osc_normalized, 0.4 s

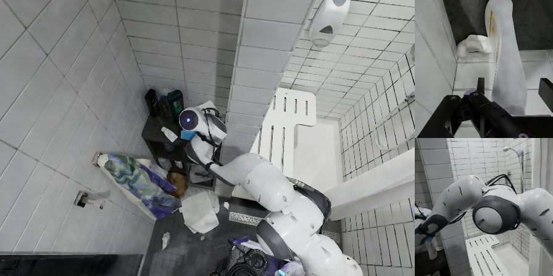R 556 597 290, 57 2 -82, -4 100 0, 68. Camera -13 416 1217, 44 13 -89, 29 -96 1

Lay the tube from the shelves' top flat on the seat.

[-0.041, -0.003, 0.056, 0.005, 0.003, 0.000, -0.55]
